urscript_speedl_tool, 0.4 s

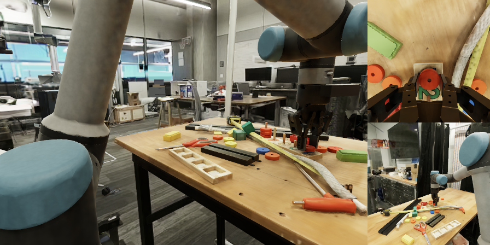R 330 178 542, -1 100 0, -94 -1 -34, 33. Camera 218, 0 21 98, 100 2 0

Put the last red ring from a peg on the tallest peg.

speedl(in_tool([-0.072, -0.001, -0.110, 0.00, 0.00, 0.00]), a=5)
rq_move(254)
